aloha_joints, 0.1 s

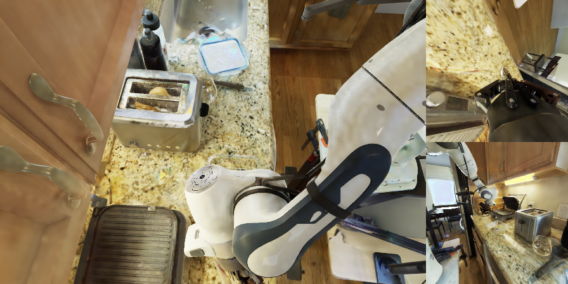R joints 21 16 12 -121 39 128 -45, 413 395 98, -31 45 -84, -68 51 53, 0. Camera 494 400 828, 4 -46 -89, -100 -9 0
[0.363, 0.283, 0.211, -2.103, 0.685, 2.240, -0.789, 0.00]

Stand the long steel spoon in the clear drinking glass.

[0.395, 0.412, 0.244, -1.984, 0.711, 2.251, -0.789, 0.00]
